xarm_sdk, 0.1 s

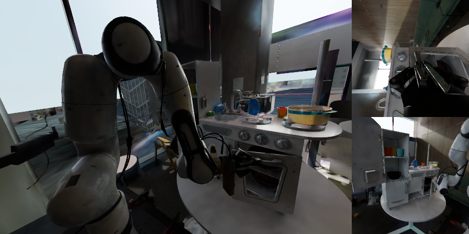R 474 -347 331, 63 -77 -2, -3 0 -100, 14. Camera -75 -370 681, 75 61 -24, 60 -79 -11
arm.set_servo_cartesian([473.9, -347.5, 331.1, -90.9, -1.3, -140.7])
arm.set_gripper_position(132)

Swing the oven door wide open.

arm.set_servo_cartesian([450.4, -358.1, 332.3, -92.3, -0.2, -141.2])
arm.set_gripper_position(1)
